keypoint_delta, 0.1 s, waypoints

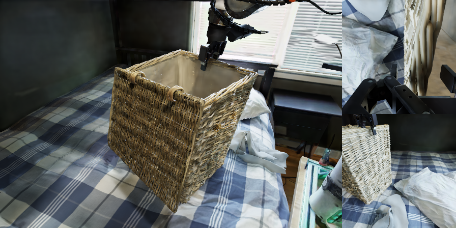R 153 247 774, -12 98 17, -70 4 -72, 61. Camera 734, 0 52 85, 100 -1 0

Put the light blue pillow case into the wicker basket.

R514441491520495521488503487
